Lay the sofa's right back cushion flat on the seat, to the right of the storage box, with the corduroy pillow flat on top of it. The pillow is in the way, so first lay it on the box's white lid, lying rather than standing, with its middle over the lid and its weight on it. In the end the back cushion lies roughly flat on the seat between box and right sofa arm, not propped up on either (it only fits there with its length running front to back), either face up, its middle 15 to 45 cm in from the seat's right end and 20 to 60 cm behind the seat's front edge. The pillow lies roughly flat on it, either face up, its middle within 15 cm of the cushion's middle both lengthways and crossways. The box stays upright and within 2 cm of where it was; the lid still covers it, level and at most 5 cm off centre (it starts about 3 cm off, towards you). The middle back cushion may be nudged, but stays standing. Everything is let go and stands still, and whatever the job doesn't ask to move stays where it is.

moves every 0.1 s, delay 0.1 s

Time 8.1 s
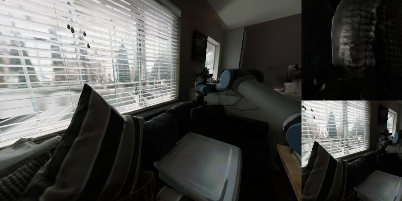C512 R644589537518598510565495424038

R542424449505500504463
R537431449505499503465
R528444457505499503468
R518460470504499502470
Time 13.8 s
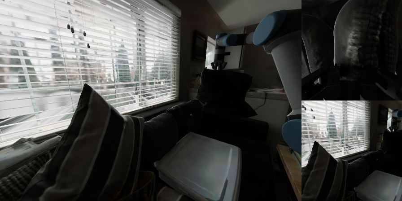C512 R657494504513597521547513413029

R452520472499515495490
R447521467500517494490
R443523462501518492490
R440524457502520491490
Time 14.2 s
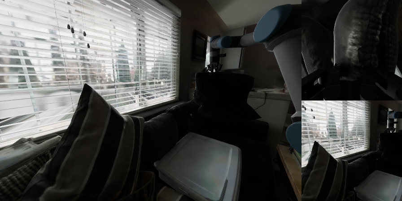C512 R646499498519596518537510408029

R437525452504521490490
R436526447506522489490
R436526442508522488490
R437526438511522488490
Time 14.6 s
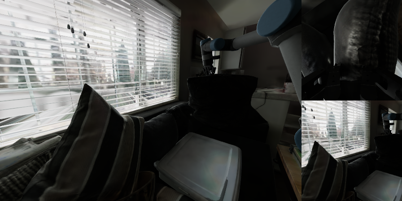C512 R631505487530594516521510403029

R438525434513522487490
R440524430516522487490
R443523428519521488490
R447521425521520488490
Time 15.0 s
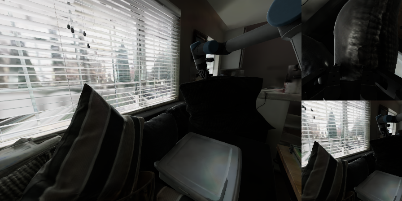C512 R616511473543588519504519402029

R451520424523518489490
R455518423525517490490
R459517423527515491490
R463515424529514492490
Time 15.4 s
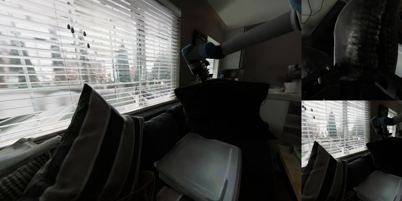C512 R603516455555580526491537407029

R467514426530512494490
R471512428531510496490
R475510430531508497490
R478508433531506499490
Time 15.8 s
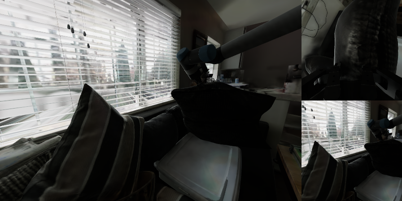C512 R594520438562568538484558420029

R482507436530504500490
R485506441529503502490
R488505445527502503490
R490504450525501503490
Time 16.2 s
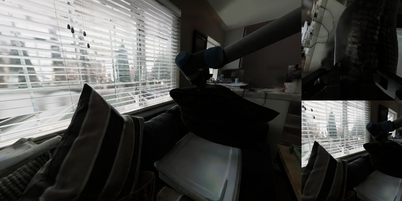C512 R589522422564557551481576438029

R493503456522500503490
R494502461519499503490
R496502468516499503490
R498501474513499503490
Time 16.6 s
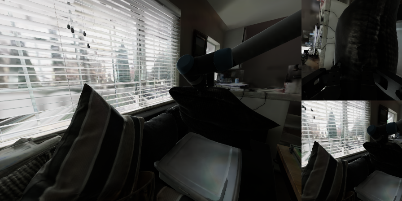C512 R587523412563548561479586454029

R499501481510499502490
R500500488506499501490
R501500493504500501490
R501500496
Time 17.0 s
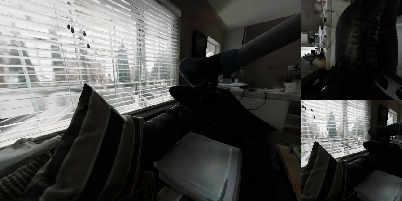C512 R586523407562544565477589461029

R502500497
R502500498
R502500498
R502500499
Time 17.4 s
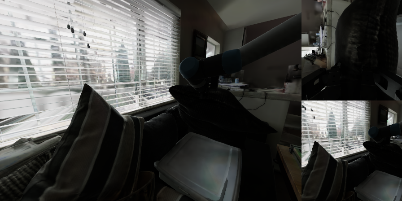C512 R586523406562544566476590463029

hold
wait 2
R497504497
R495509493
R493513490
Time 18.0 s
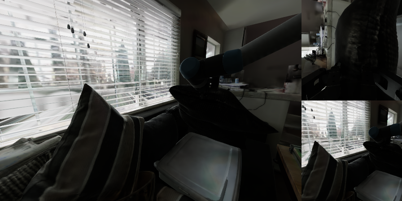C512 R586523406562543566477590463029

R491517488
R491519487500500499490
R490520486
R491520487
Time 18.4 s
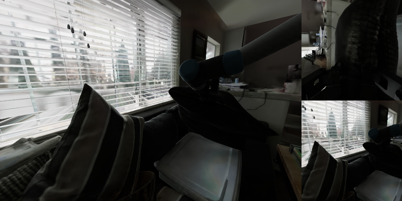C512 R585526403562543566477590463029

R491520486
R490520486
R490521485500500499490
R490521485
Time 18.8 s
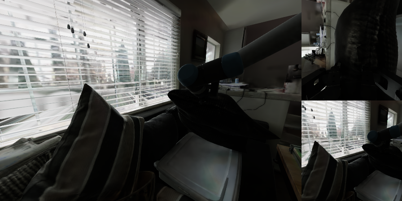C512 R583529400562542566477590464029

R490522484
R490522484
R490521485500500500490
R490521485
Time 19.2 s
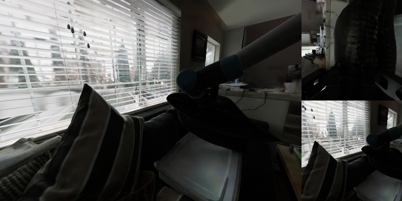C512 R581533396562541567478591464029

R489520485501500500490
R489520484
R489520483
R489520483500501499490
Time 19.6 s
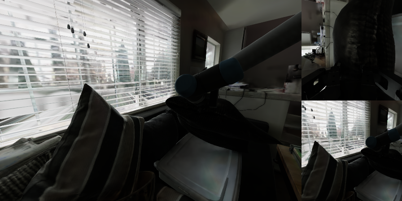C512 R578537393562540568479591465030

R488520483
R489519484
R489519484500501500490
R489519484
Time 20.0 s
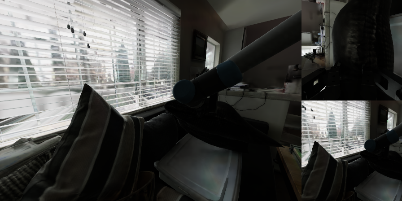C512 R576541389562539568480592466030

R489520483501501500490
R488520483
R488520483
R489519484
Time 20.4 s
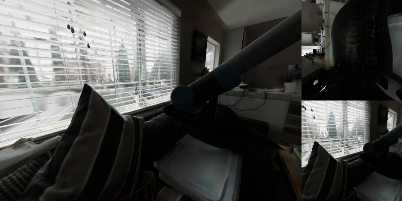C512 R574544385562538568480592467030

R489518485501501500490
R491515488
R492514489
R492513490
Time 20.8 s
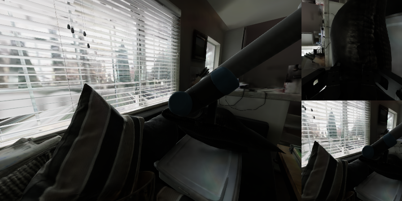C512 R572548382563537569480593468030

R493513490
R493513490
R493512491500501500490
R493512491
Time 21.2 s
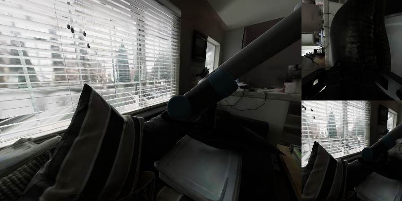C512 R570550380563537569481593468031

R494511492
R494510493
R495510493
R495509494
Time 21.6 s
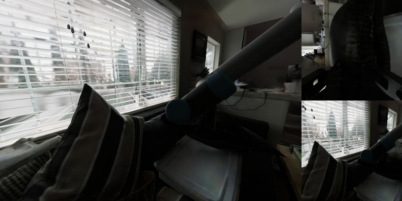C512 R569552378563536569481593469031

R495509494
R496508495
R496508495
R496507496500501500490
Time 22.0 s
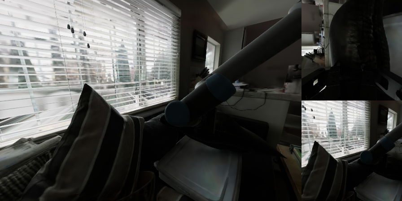C512 R568553377563536569481593469031

R496507496
R496507496
R496506496
R497506496
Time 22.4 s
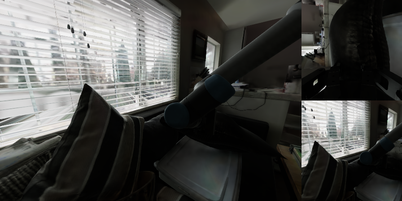C512 R568554376563535569481593469031

R497506496
R497506496
R497507496
R496507496
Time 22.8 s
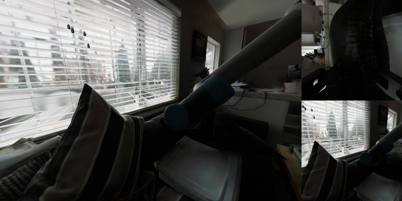C512 R568554375563535569481593469031

R496507496
R497506497
R497505498
R498504498
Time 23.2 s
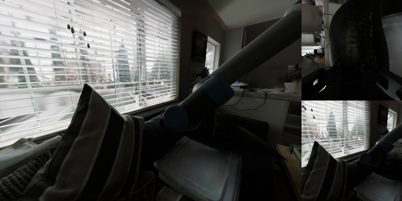C512 R567555375563535569481593469031

R498504499
R498504499
R498504499
R498503499
R499502499
hold
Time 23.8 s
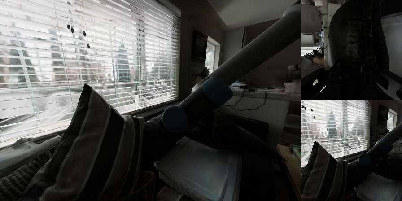C512 R567556375564536568481593469031

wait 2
R497505499501499499490
R488521495502499498490
R476545487504499497490
R466573478506498496490
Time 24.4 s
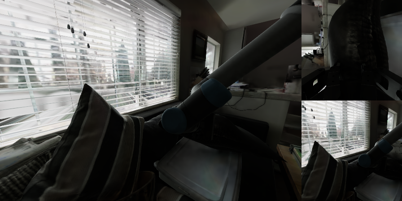C512 R565558374564535569481593470031

R460600468508497494490
R461622459510496494490
R471600465508497495490
R478606461508496495490
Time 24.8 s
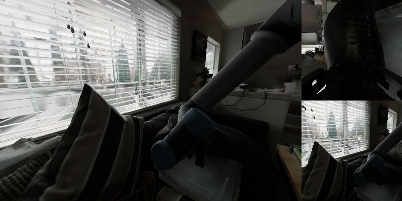C512 R556579367563529572485596475034

R487604461508496495490
R493601461508496495490
R497584468507496496490
R500558477505497497490
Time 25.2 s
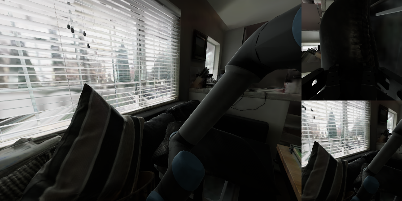C512 R552604358562521575489598481033

R501535487503498498490
R501518493
R501508497
R500503499
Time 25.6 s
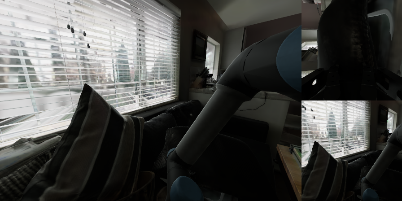C512 R552615354561518577491598484033

hold
hold
hold
R500499499500500499532
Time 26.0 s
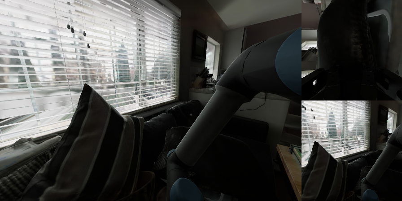C512 R552616353561518577491598484032

R499499499500500499532
R499499499500500500532
R499499499500500500532
R500500499500500500532
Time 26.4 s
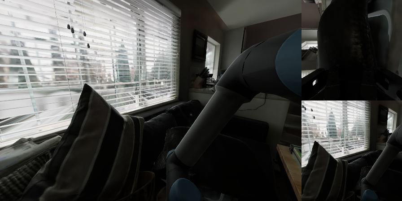C512 R552616353561517577492598484039

R500500499500500500518
hold
hold
hold
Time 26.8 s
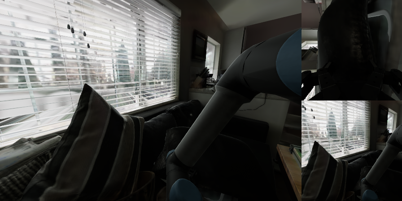C512 R552616353561517577492598484064

R492497492
R476489473
R462480454
R460477448
R468481458
R480487471
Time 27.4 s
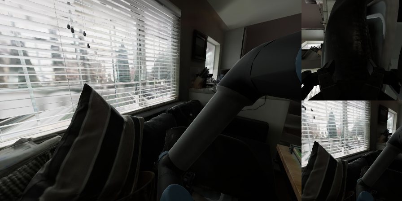C512 R544612345561517577492598484064

R489492484
R495496492
R498498497
hold
